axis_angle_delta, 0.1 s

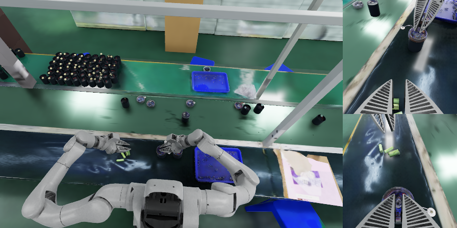R 380 50 99, 6 66 -74, 100 -8 1, 12. L 360 271 132, 25 -57 -79, -92 -40 0, 22. Camera -129 -20 1301, 55 2 -83, 6 -100 2

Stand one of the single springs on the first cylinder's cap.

right position: -0.1 0.0 -0.1; rotation: -0.07 0.99 0.15 0.1; gripper: 0.5
left position: 0.0 0.0 0.0; gripper: 2.2
